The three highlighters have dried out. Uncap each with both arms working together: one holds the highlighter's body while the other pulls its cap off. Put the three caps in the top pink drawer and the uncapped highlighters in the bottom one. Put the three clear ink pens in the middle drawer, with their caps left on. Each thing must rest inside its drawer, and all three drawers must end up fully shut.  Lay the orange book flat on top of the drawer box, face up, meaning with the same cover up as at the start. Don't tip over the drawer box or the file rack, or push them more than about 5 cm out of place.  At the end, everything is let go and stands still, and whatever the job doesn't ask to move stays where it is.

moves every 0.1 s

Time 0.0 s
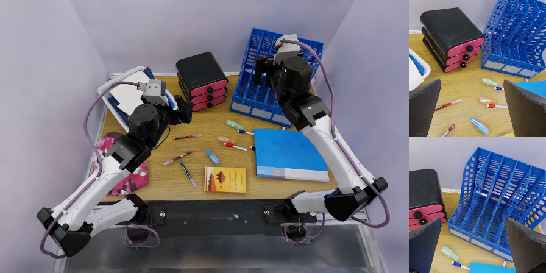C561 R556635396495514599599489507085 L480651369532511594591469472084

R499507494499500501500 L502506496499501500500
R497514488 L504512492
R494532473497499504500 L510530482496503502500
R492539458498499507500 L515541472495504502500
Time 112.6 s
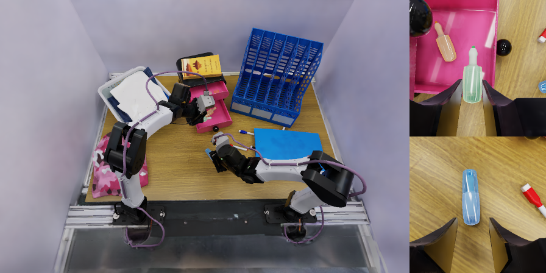C561 R514729353455561565581498558042 L499716396569564533535511407026

R495492502503500504500 L510486519508497499490
R497494501502500502500 L509485516507498498490
R498495500 L509485514506499498490
R498495500 L509486513506500498490
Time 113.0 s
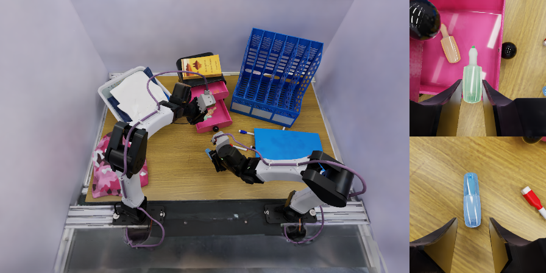C561 R514728353454559566581499558042 L500716397568564536537512408026

R498495500 L509486512506500498490
R499496500 L508488511505500499490
R499496501 L505494506503500499490
R500496501 L502499503
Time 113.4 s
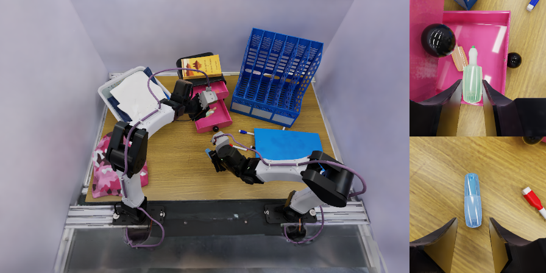C561 R513728353454559566581499558042 L502712400569561539537517409026

R500497501 L500502500
R500497500 L499503499
L499502499
L499502499
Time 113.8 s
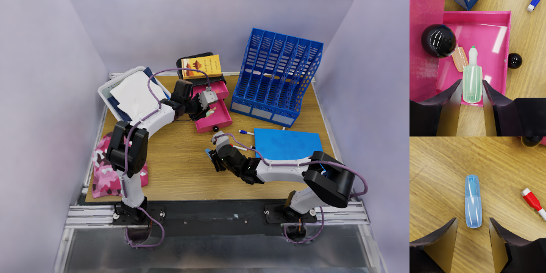C561 R513727353453558566581499558042 L502712400569561539537517409026

L499502499
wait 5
R499509502500496500500 L499506499502499503490
R498517505500493500500 L498512498504498506490
R495525507500493500500 L499522500504497506490
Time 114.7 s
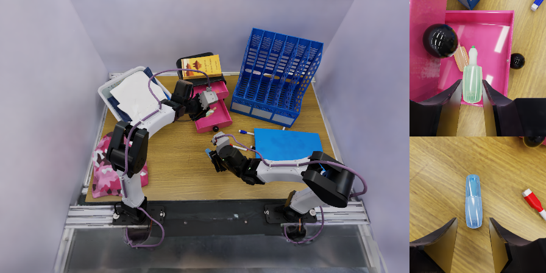C561 R513728353452557566580499559042 L502712401568561541538518409026

R493530508499493500500 L499532501504498507490
R491526505499495500500 L500534505503499505490
R491519504500496502500 L500535509503499504490
R492509503501497502500 L500528507503500502490
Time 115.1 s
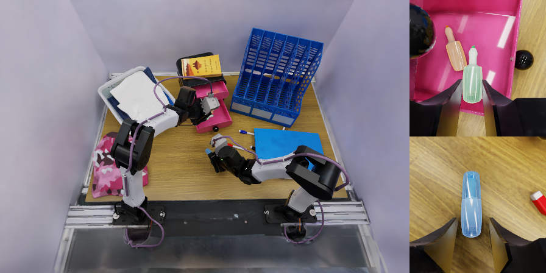C561 R512736355450558564579499562042 L502723402564564543539521410026

R495507502500497501500 L500520505503500501490
R498507500499497500460 L500510503503501501490
R499508499499497499460 L500504502503501501490
R500509499498498499471 L500503501502501501514
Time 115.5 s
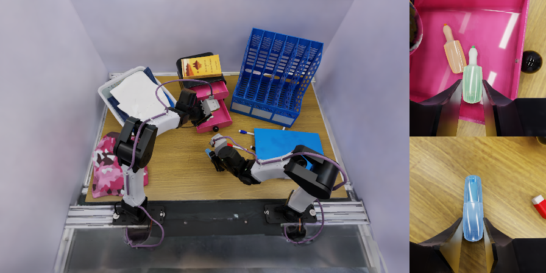C561 R511735355449556565578499562026 L502726403564563544540522411026

R500509500498498499475 L499503499501501502513
R503500496498498499475 L499504499501501502513
R507492491498498498475 L498504498
R511473492498490497490 L498503497
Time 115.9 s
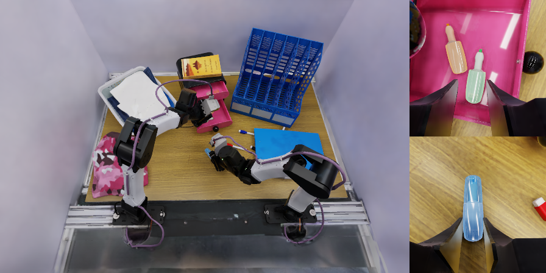C561 R511735355448557564577500564026 L502726403564563545540523411038

R513454495499482497490 L498502497
R506441511500468499490 L493493491500500500500
R497438524500456499490 L488482486
R487441530500446498490 L481462479498493491500
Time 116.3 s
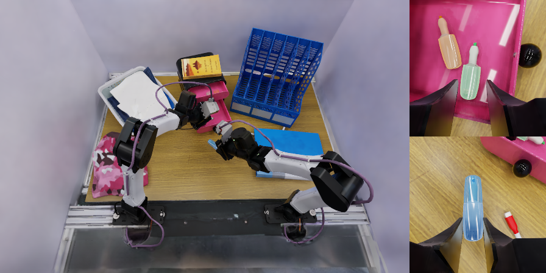C561 R515718364435556552562499579026 L501728400563564543539522411038

R484447524499440497490 L476436477497487482500
R484459508497441496490 L473420473496485472500
R487468497496446497490 L473416471494485466500
R492478486494458498490 L478439464493501470500
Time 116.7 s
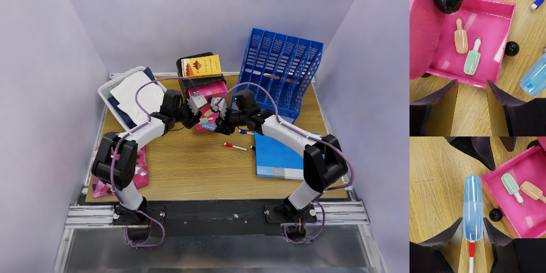C561 R511704377420557519520495598026 L492708393569551552554512417038

R496484481494468499490 L485461456493518476500
R499490479494479500490 L492482451495533483506
R499491480495486501490 L494494445496542488506
R499492484496492501490 L500498443498543492505
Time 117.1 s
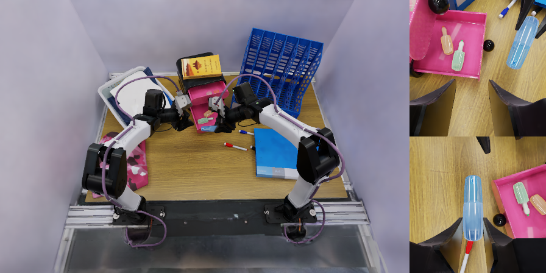C561 R511703375420559503501497600026 L488702385583541538541502409043

R498490489497495502490 L506497445498541493500
R497489492497496502490 L518492459499531493500
R497488493498497503490 L526490470499521494500
R497489495498497502490 L523491478498513495500
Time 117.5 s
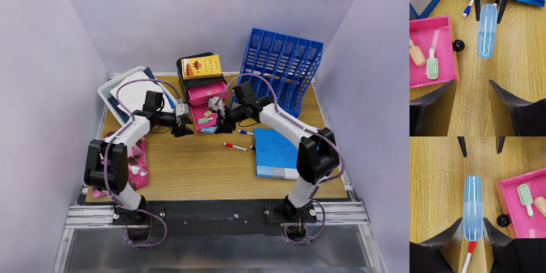C561 R511702373419559499498499600026 L491703374592538510511501401044

R498494496 L520490484498509495500
R499496498 L510491490498505496500
L505491495498503496500
L504491495498503496500
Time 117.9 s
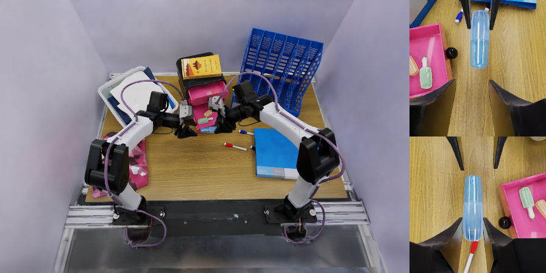C561 R510701372419558497496500600026 L494703373592538507507502400044

L504492494497503497500
L504492494497503497500
L504492494497503497500
L504492494497502497500
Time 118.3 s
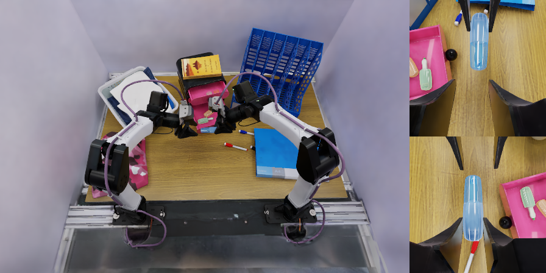C561 R510701372419558497496501600026 L494703372593537507506502400044

L503494495497502498500
L501496497497501499500
L500497498
hold
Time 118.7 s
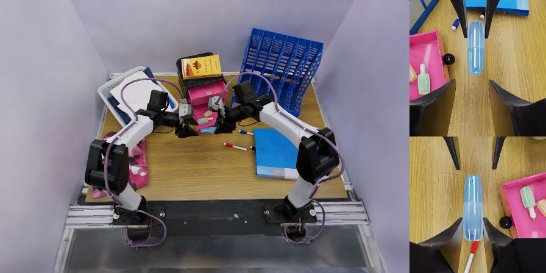C561 R510701372419558497496501600026 L495700371594535504504500400044

L499502499
L499502500
L499502500
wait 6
L506503500
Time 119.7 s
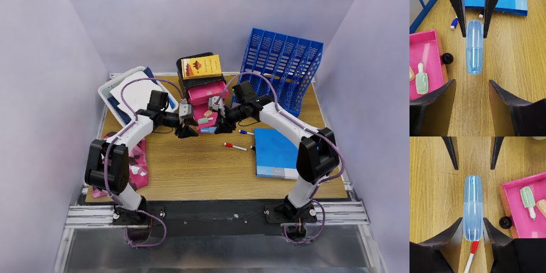C561 R510701372419558497496501600026 L495701371594535504504499400044

L512505500500499499500
L522505500
L528505501
L525505504
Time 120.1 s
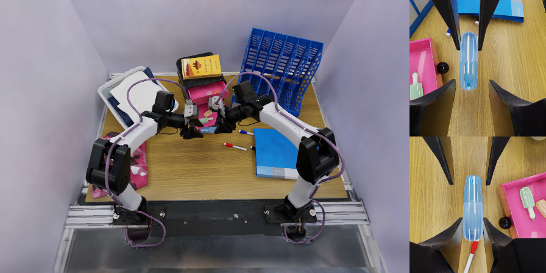C561 R510701372419558497496500600026 L501701370594533501502498400044

L519504506501497500500
L509504508502496501500
L504503507502496501500
L502503506502497501460
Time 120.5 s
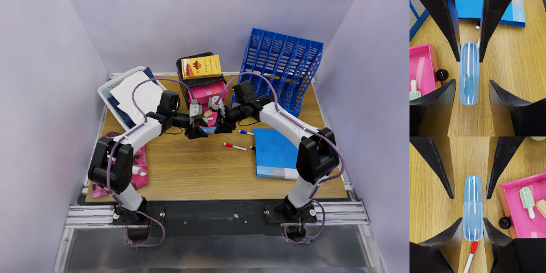C561 R510701372419558497496500600026 L505701370594533502503497400044

L502503505502498501460
L501504504502498501467
L501503502502499500477
L501503502502499500477
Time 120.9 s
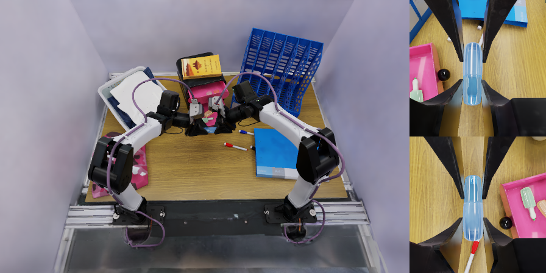C561 R510701372419558496496501600026 L505701371594534503504498400023

L501503502501499501477
R507500501 L494504501
R514499501 L487504501
R526499501 L473505500
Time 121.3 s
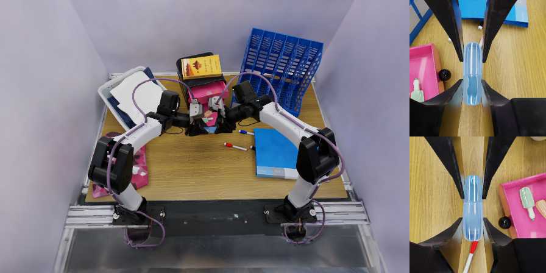C561 R510701372419558497496500600026 L505701371594533503504499400023

R538498501 L461506499
R548498500 L451508496
R558500499499502498490 L442510495497497503490
R543497491 L457506488497501501490
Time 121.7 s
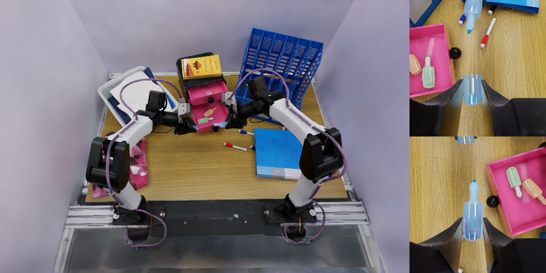C561 R524701379419559503501497600026 L491704375593536509509499400023

R525497480497496500490 L474499483499505499490
R510499474495495501490 L487494483500505498490
R505501476494496502490 L493491488501504497490
R502500477494496502490 L495489492502503497490
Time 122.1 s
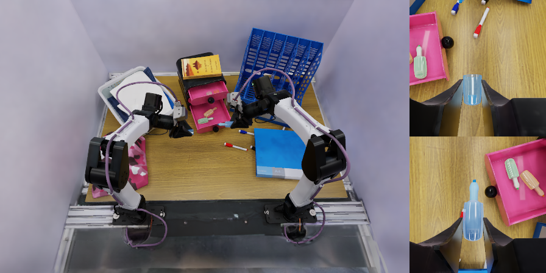C561 R527700378420560502499495600026 L488706372593537505506497400023

R502499478494497503490 L496488494502502497490
R502499479494497503490 L496488495502502497490
R501498479494497503490 L497488495502502497490
R501498482495498502490 L497488496502501497490
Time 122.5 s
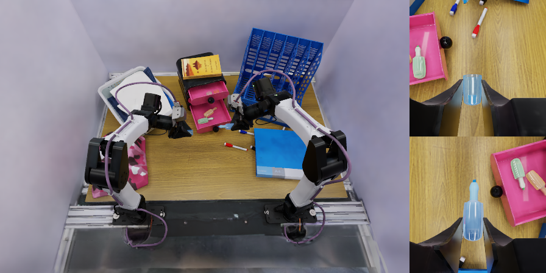C561 R528700375419559500498498600026 L487705371593536504505497400023

R500498488496498502490 L499490497502501498490
R500500494 L500493499
R500501498 L500498500
R500502500
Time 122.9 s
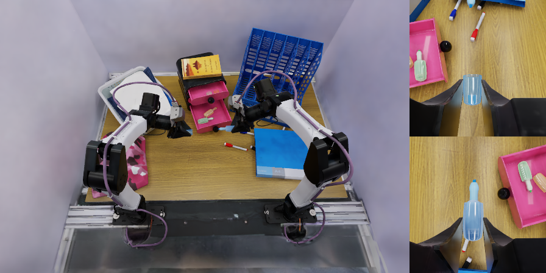C561 R528699372418558497496500600026 L487703370594534504504499400023

R500503502 L500501502
R500503502 L500501503
R500502502 L500501503
R500502502 L500501503
R500502502 L500501503
R500502502 L500501502
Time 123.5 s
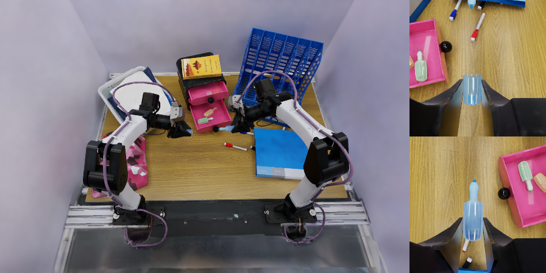C561 R528699372418558497496500600026 L487702370594534504504499400023

R500502502 L500502502
R500502502 L500502501
R500502502 L500502501
R507505502 L502495507498496500490
R513508502 L504488513496491500490
R530516502 L509468530492480499490
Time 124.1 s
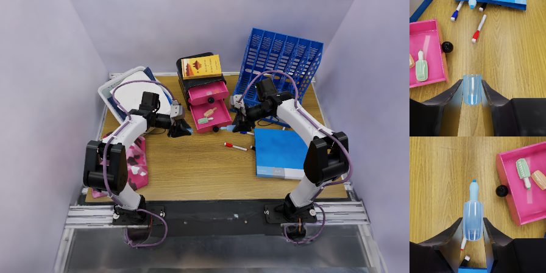C561 R529700373418558498497500600026 L487702370594534505506497400023

R543524499 L513451544489470499490
R546526496 L517433557488460498490
R543525493 L520421561487455497490
R528517491499496501490 L519424563485449498490
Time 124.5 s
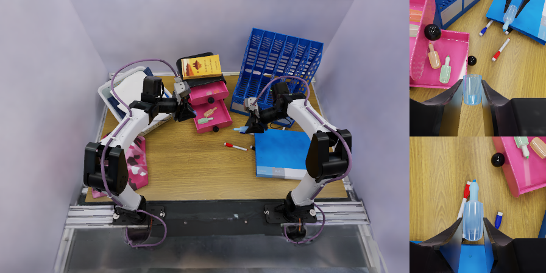C561 R545708376419559501500499600026 L492685386588536530537485408023

R517511489499496501490 L515432565482445498490
R506505489499496501490 L508463563479441501490
R501503490498497502490 L502498559474439504490
R499502491498498502490 L492536550472438509490
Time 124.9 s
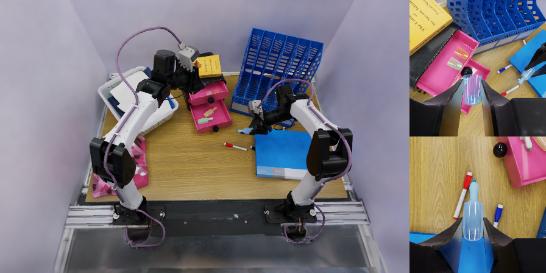C561 R548709375420559500498497600026 L499667403571539559570477432023

R498501492497499502490 L486554544473438513490
R498501492497499501490 L481557536478444514490
R498500493497499501490 L479553531483449514490
R498500494497499501490 L481544524489459512490
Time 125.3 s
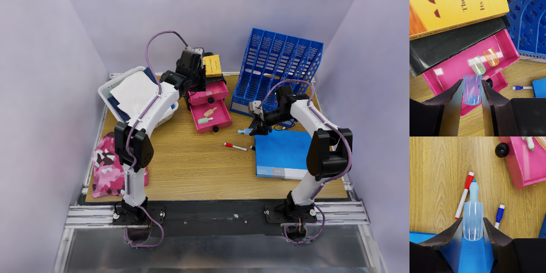C561 R548710375419559499497498600026 L499683415532563571595475479023

R498500495 L484537519493467510490
R499501497 L489532515497477507490
R499501498 L494530513500483506490
L497522511502489504490
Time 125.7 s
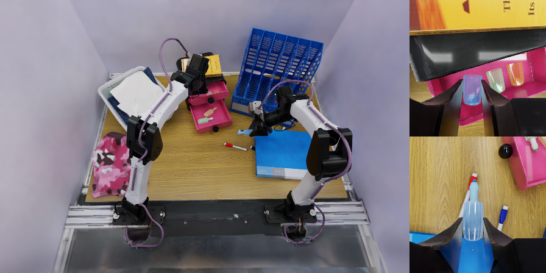C561 R548710373419558497496500600026 L496697421510572569598483504023

L500517510504492503490
L501509508505494502490
L502504507505495501490
L501504505504495502514
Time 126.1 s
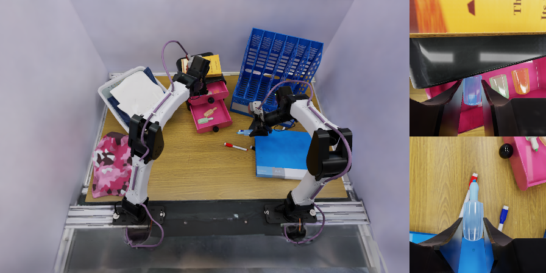C561 R548710373419558497496500600026 L496700422508571570598483506023

L501503504504496502514
L501503504504496502514
L501503503504496502500
L502495498503496502500
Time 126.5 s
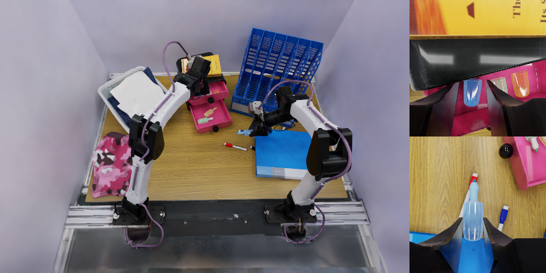C561 R548710373419558497496500600026 L496700423506570571598484508036

L501486493502497501500
L501463483503493496500
L500444474505488490500
L498428467508480482500
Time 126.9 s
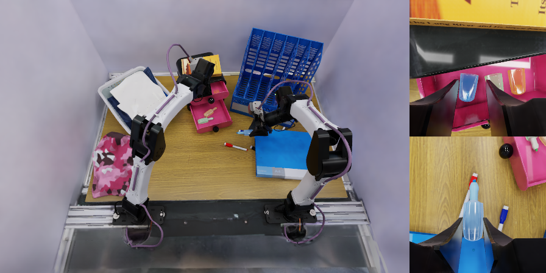C561 R548710373419558497496500600026 L498698419503570571597482514036

L498414463513474476500
L495430462516473481492
L491459464516474490492
L490508470515482509475
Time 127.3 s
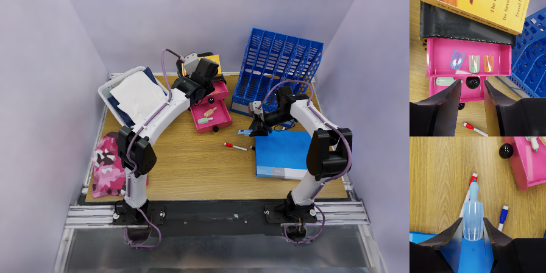C561 R548710373419558497496500600026 L500681408497559581589464529027

L492541478515489525481
L491550486514494532476
L491539493515498533489
L491515502515499525494
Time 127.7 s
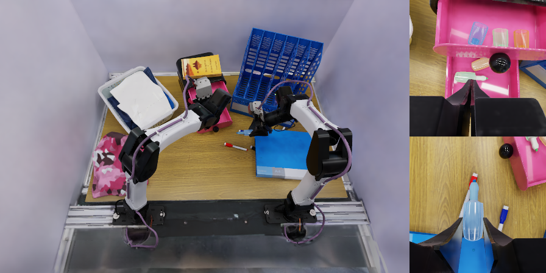C561 R548710373419558497496500600026 L500700400480549585595488529000

L491507505512498520500
L492500506508498514500
L493496504505498509500
L493496502503499506500
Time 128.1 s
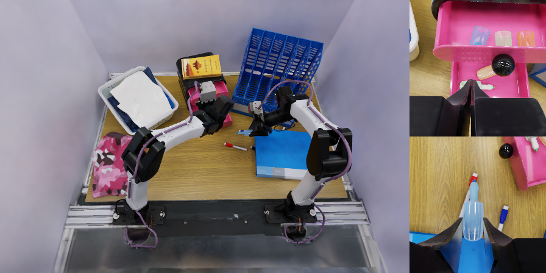C561 R548710373419558497496500600026 L500701401475539588596495529000

L493497500501499505500
L494499499500499505500
L494499499500499505500
L495499499500499504500
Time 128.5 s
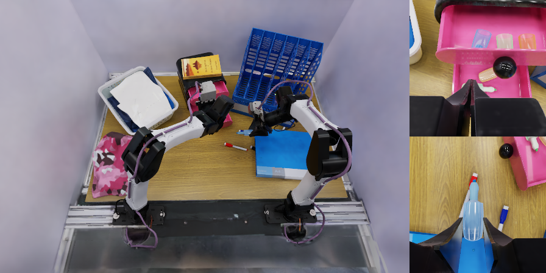C561 R548710373419558497496500600026 L499701402474538589595497530000

L496500499500500503500
L498500499
hold
hold
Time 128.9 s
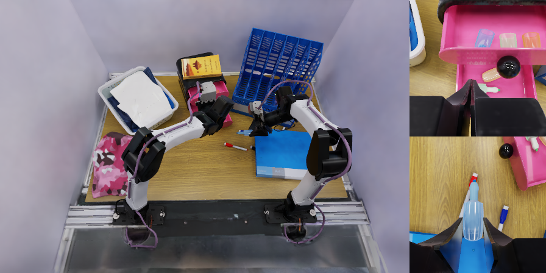C561 R548710373419558497496500600026 L498701401472537589595500530000

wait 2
L498498507
L497498514
L493498526
L491498537
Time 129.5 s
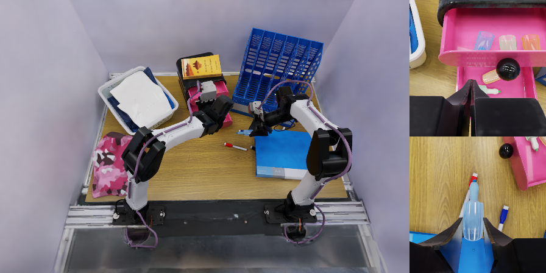C561 R548710373419558497496500600026 L498701402473537589596501529000

L489498548
L491495552500502497500
L495493545501503497500
L498493538501504497500
